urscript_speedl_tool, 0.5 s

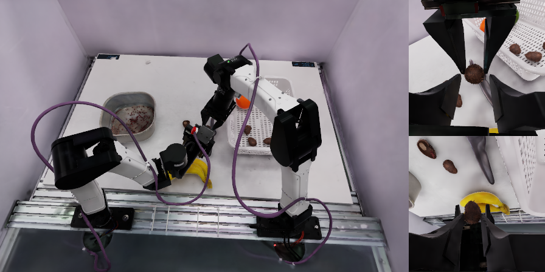R 10 682 457, -21 98 1, 83 19 -53, 29. L -3 699 442, 52 4 85, 82 23 -52, 51. Camera 821, -1 85 52, 100 1 0

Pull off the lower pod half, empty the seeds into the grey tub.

speedl(in_tool([0.000, 0.000, 0.000, 0.00, 0.00, 0.00]), a=5) # right
rq_move(180) # right
speedl(in_tool([0.000, 0.001, 0.000, 0.00, 0.01, 0.00]), a=5) # left
rq_move(122) # left
